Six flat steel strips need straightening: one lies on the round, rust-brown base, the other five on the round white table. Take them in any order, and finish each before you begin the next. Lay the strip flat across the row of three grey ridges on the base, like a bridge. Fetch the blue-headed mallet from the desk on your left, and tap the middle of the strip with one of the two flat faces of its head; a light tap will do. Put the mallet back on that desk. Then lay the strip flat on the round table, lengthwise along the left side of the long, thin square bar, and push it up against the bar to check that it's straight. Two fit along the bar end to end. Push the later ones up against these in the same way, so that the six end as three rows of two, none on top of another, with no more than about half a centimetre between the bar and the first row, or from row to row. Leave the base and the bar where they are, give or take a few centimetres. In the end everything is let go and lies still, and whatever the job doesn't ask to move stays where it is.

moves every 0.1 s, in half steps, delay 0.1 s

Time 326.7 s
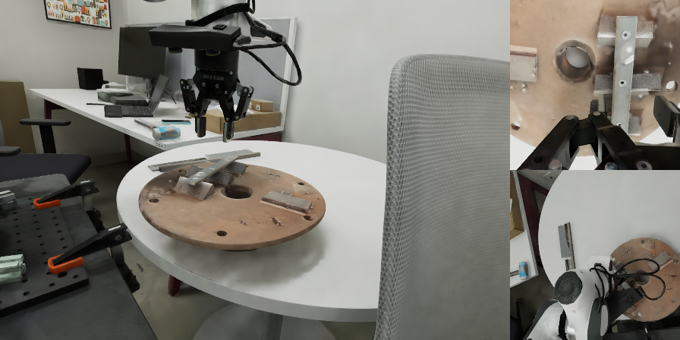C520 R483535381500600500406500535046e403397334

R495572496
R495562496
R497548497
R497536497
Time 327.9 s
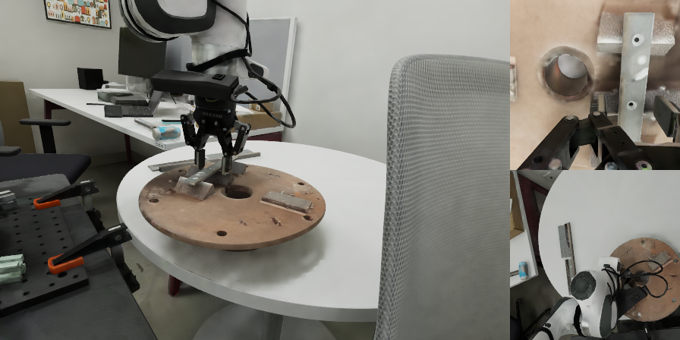C520 R483550381499600500406499535046e416400341

R497500497501500498460
R497500497500500500460
R497500497500500500460
R497500497500500500467
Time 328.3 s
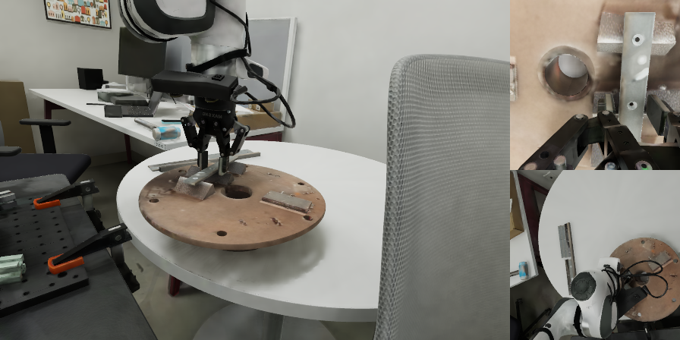C520 R483550381500600500406500535029e416400341

R499498497500500500476
R499498497500500500476
R499498497500500500476
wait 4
R498476499
R498454499
R491422516498502499490
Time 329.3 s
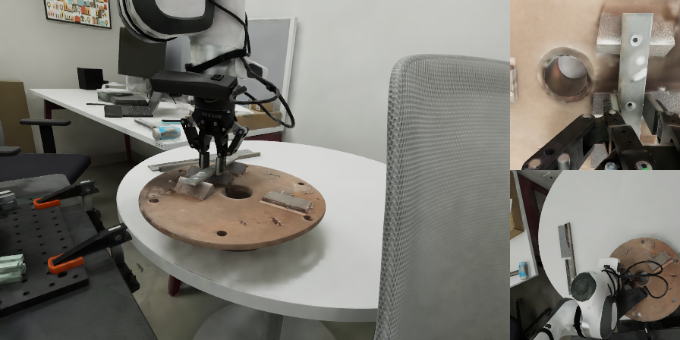C520 R482550380500600500406500535024e414400340

R483394532497504497490
R460410577496512494490
R439434619492520491490
R419472654491528489490
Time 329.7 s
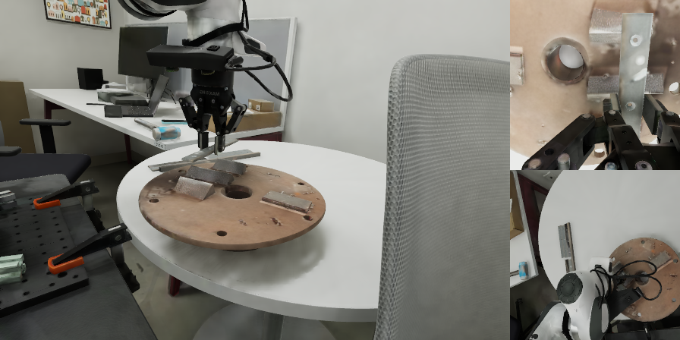C520 R480540385502600499407502538024e406398337

R412500671489530490490
R411518679489534490490
R418526683489534490490
R421532687489536490490
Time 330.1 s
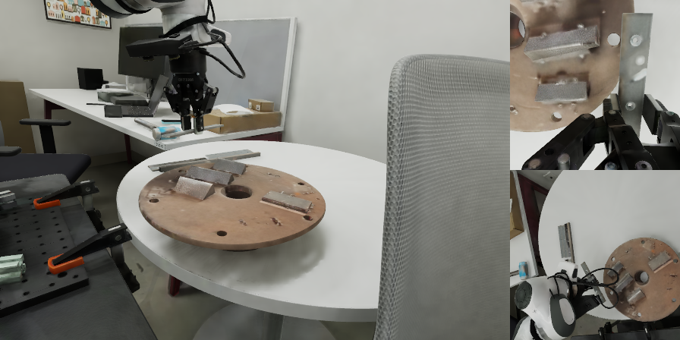C520 R466538407510599494414511549024e403398341

R424536692488536492490
R422538695488538492490
R422540697488538492490
R424548692488536492490
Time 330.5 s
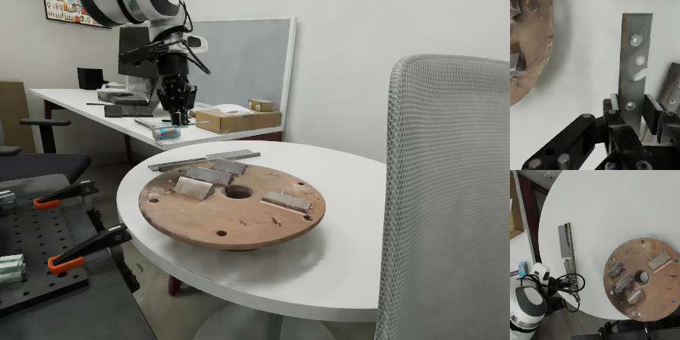C520 R455541428514598489422518560024e410401352

R425556686488536492490
R440584655490530492490
R454606626489524494490
R474620584491518495490
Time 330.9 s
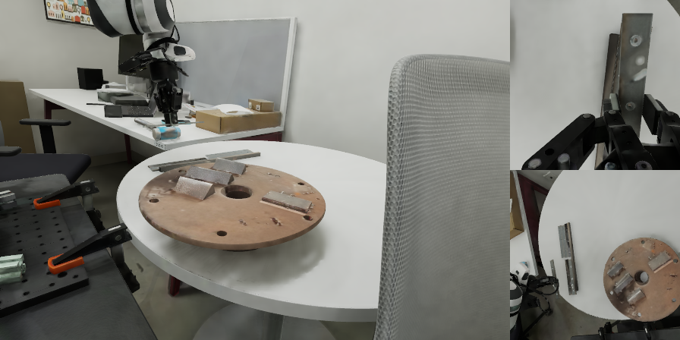C520 R442547454517597483433524571024e418411371

R491622554492514497490
R499602534494510498490
R499580527497506497490
R497554527
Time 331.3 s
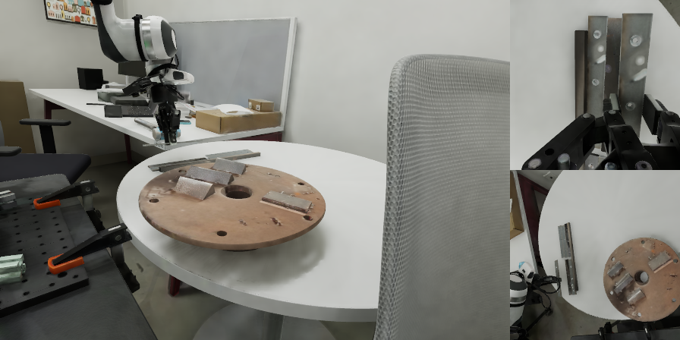C520 R440563460516596479437527573024e423422383

R493538527
R491526527
R490522524
R491518520
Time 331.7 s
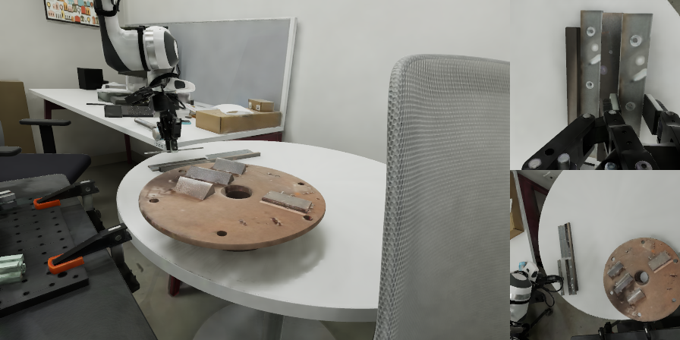C520 R441568461517596478437527573024e424426386

R491516520
R492514518
R492514518
R492512518
R492512518
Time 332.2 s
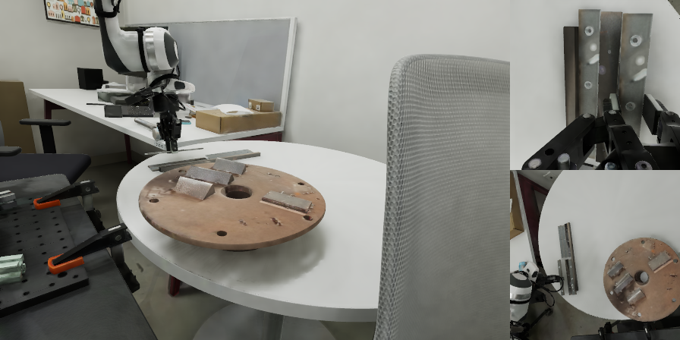C520 R441569461517596478437527573024e424426386

R492512516
R494510513
R498506506
hold
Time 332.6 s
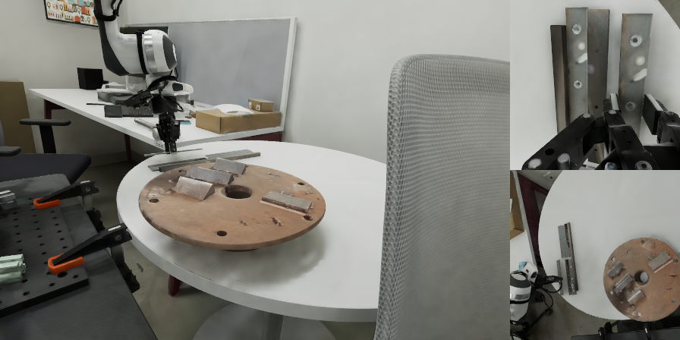C520 R439570463518596479438528574024e423428388

R505496497
R504494495
R502494494
R500496494
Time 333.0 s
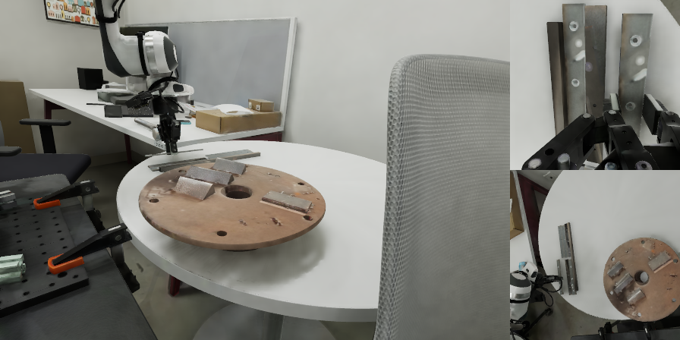C520 R440571464518596479439528574024e423428389

R500496494
R499496496
R499496497
R499496497
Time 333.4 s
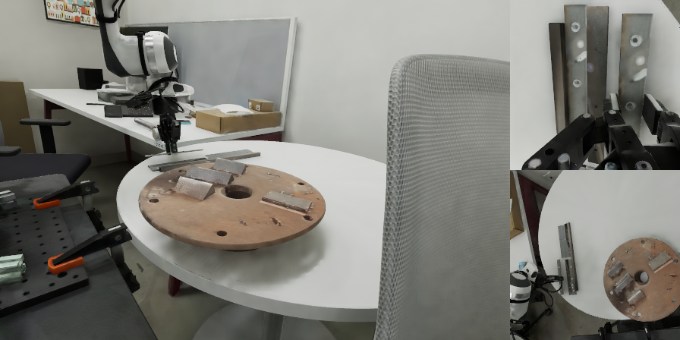C520 R440571463518596478439528574024e423429389

R499496497
R501502498
R500510500
R500514500
R500518500
R500520500
R500522500
R501520503501502503514
R501518503502502501509
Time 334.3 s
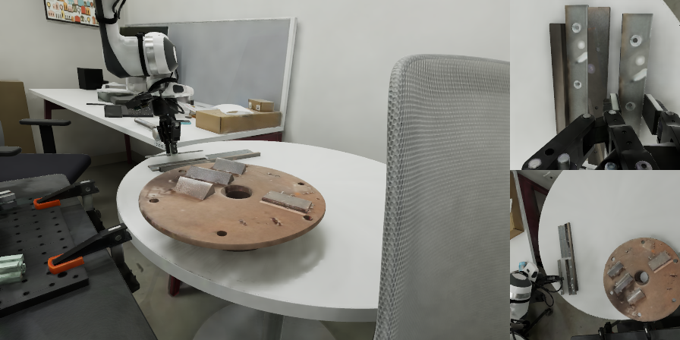C520 R440571463518596478438529573024e424429389

R503516505502502501509
R501516504
R501516504
R500514506
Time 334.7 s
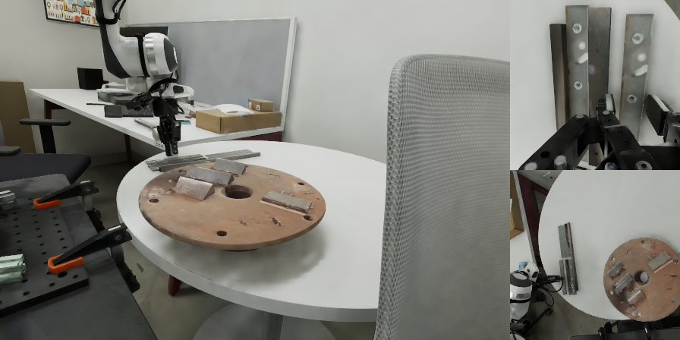C520 R440572463518596478439529574033e424429389

R500514506
R500510506
R500506506
R499502504
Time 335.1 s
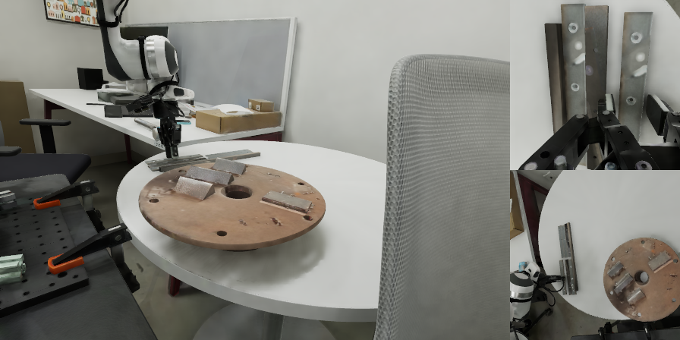C520 R440573463517596478439528574033e424430390

hold
R500502500
R502504501
R503504499
R505506497
R508506494
R509506491
R513506487
R516506484
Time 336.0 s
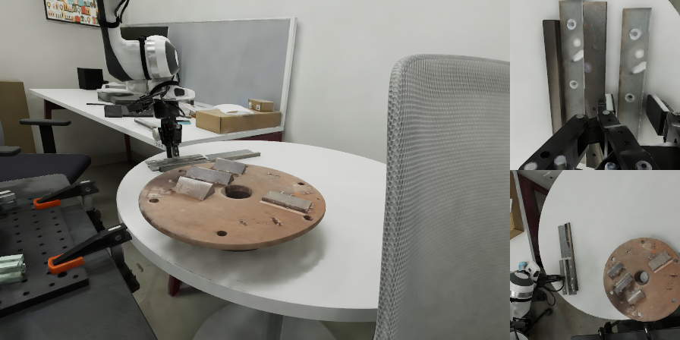C520 R441573464518596479439528574033e424430390

R517506480
R518504478
R516504476
R517504474
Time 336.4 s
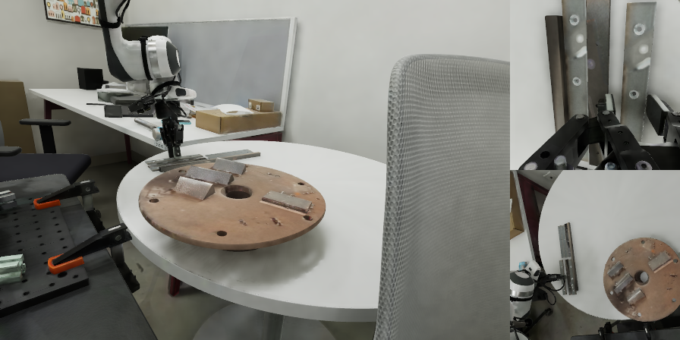C520 R442573464518596479440528575033e424430390

R500500500500500500500
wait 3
R499502497
R501504498
R501506496
R502506494
R505506491
R506506489
R509506486
R512506483
R513506479
R516506476
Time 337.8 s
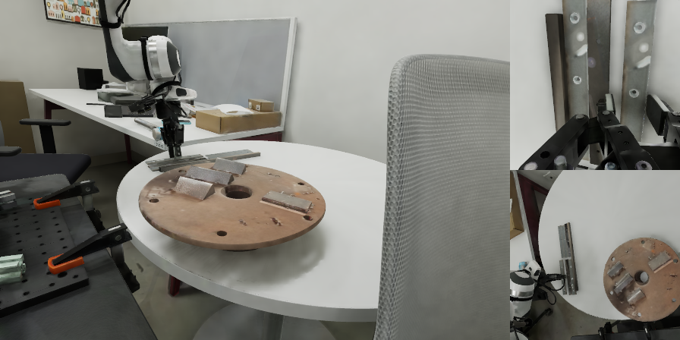C520 R443573464518596479440528575033e424430390

R513506475
R511506474
R508506475
R508506475
R508506475
R508506475
R508506475
R508506475
R508506475
R508506475
R508506475
R508506475
R508506475
R505504485
R503502491
R501500496
R501500498
R501500496
R502500494
R503502491
R504502489
R505502485
R506502481
R508502477
R508502475
R508502475
R508502475
R508502475
R508502475
R508502475
R508502475
R508502475
R508502475
R508502475
R508502475
R508502475
R508502475
R508502475
R505500485
R501498492
R499498497
R498496499
R499496497
R499498497
R502498494
R503498491
R504498487
R506498483
R507498479
R508498475
R508498475
R508498475
R506498475
R506498477
R506498477
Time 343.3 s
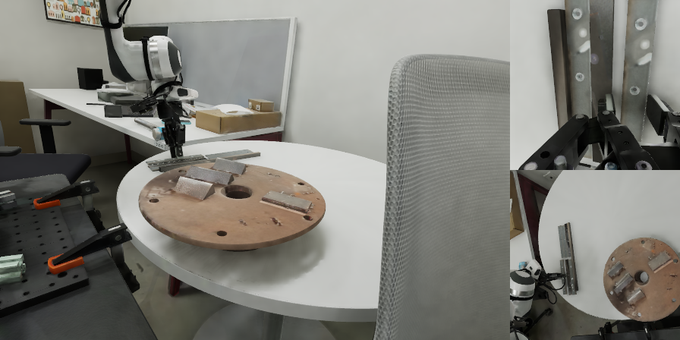C520 R444573464518596480440527575033e424430389

R506498477
R503498480
R501498485
R499498489
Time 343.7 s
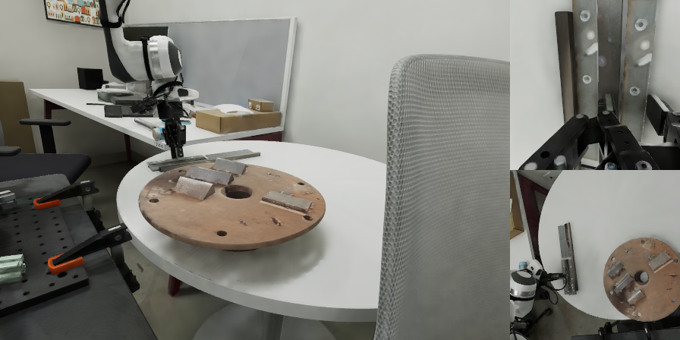C520 R445573462519596479441528575033e424429389

R498498493
R497498497
R496498499
hold
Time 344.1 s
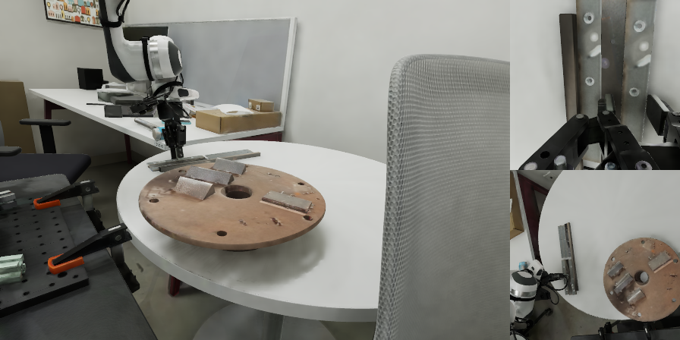C520 R445573461518596479440528575033e424429388

hold
hold
hold
hold
hold
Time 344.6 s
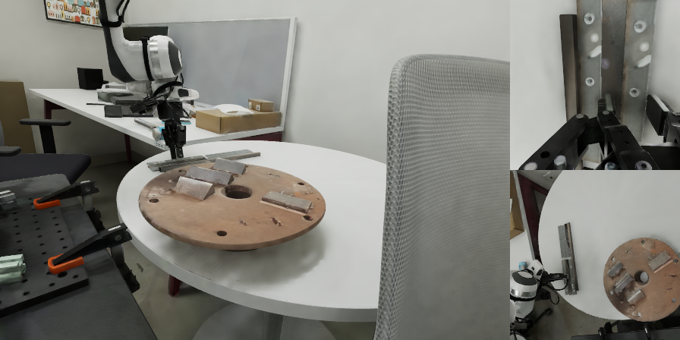C520 R445573461518596479440528575033e425429388

hold
R497488503
R494478506
R496456505
R500432506
R490392518504500501540
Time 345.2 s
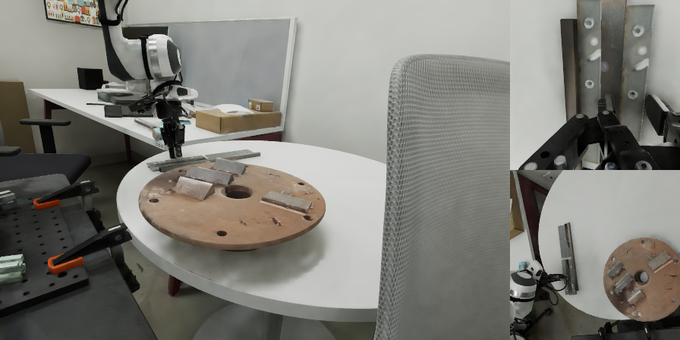C520 R444572460518596479439528574033e424427387

R478360528507500504540
R446348556513500511540
R420348577518500515539
R399358593522500518530
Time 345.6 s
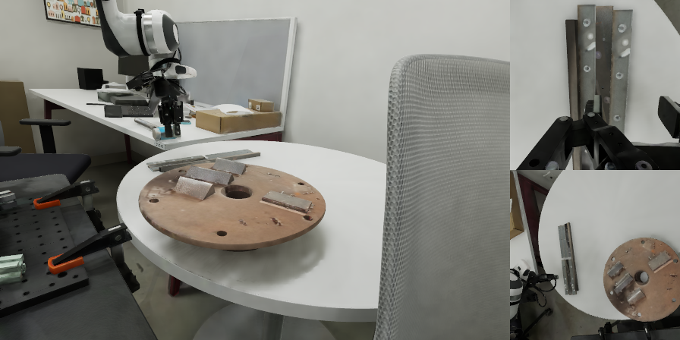C520 R439555466514597482438523575058e421420382

R391370605522500518521
R400386604522500518512
R412400599520500517500
R437424582515500513500
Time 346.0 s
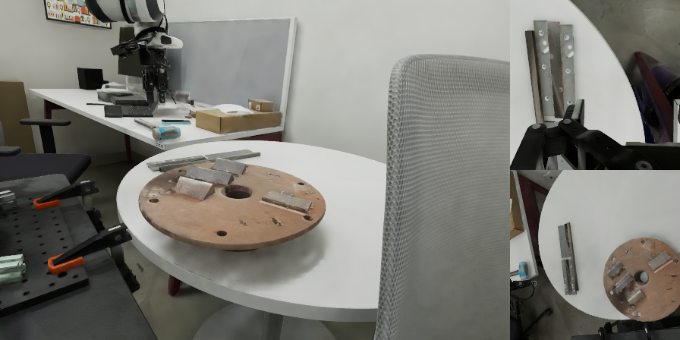C520 R422536479506600494436508577084e416415377

R455442565511500510500
R476464547506502506500
R487478532
R494486523
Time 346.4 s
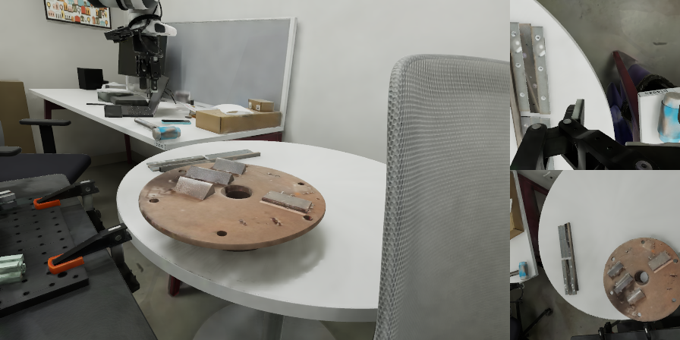C520 R415529486501600499436501577084e415414377

R497490522
R497490522
R497490522
R497492520
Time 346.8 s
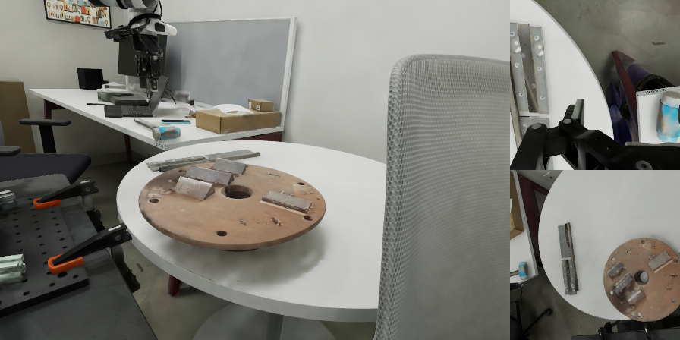C520 R415528486501600500436501577084e415414377

R499498516
R501502511
R503506505
R502504501
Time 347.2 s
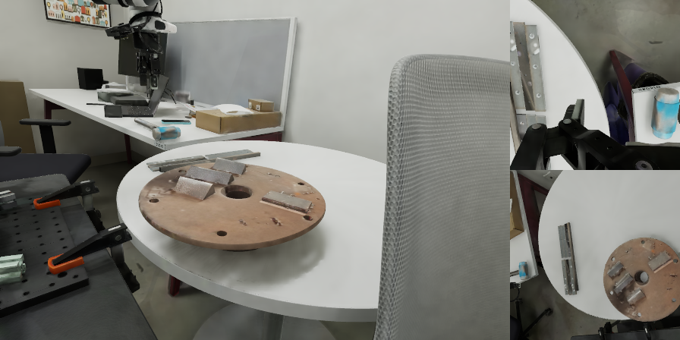C520 R415527489500600500437500577084e414415378

R503502499
hold
hold
hold
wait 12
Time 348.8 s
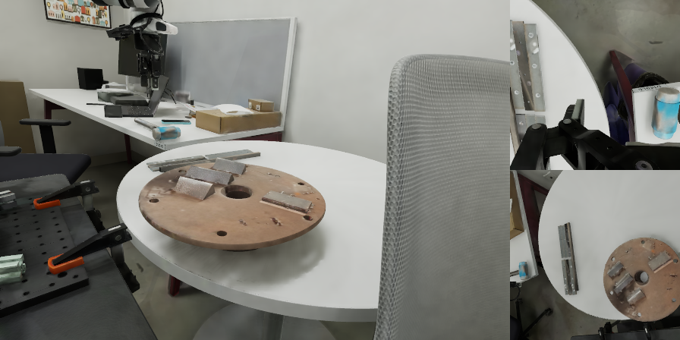C520 R415527489500600500437500577084e415415378

hold
hold
hold
hold
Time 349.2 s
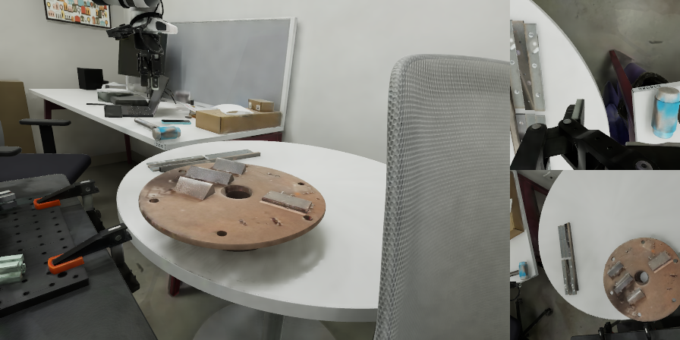C520 R415527489500600500437500577084e414415378

done
